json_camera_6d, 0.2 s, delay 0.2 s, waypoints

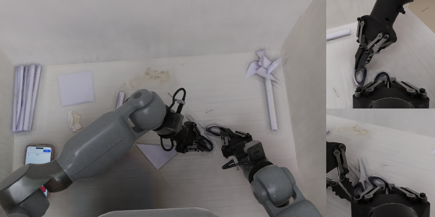R 174 63 1331, -30 -39 87, 89 -43 11, 7. L 128 121 1318, 63 40 67, -33 91 -24, 6. Camera 1325, 0 -25 -97
{"right": {"position": [0.174, 0.063, 1.331], "rotation": [-0.333, -0.812, -0.478, 0.894, -0.433, 0.112], "gripper": 0.007}, "left": {"position": [0.128, 0.121, 1.318], "rotation": [0.706, 0.067, -0.705, -0.329, 0.913, -0.243], "gripper": 0.006}}

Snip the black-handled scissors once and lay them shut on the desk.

{"right": {"position": [0.173, 0.064, 1.333], "rotation": [-0.335, -0.810, -0.481, 0.893, -0.436, 0.112], "gripper": 0.000}, "left": {"position": [0.142, 0.117, 1.322], "rotation": [0.748, -0.153, -0.646, -0.027, 0.965, -0.259], "gripper": 0.000}}
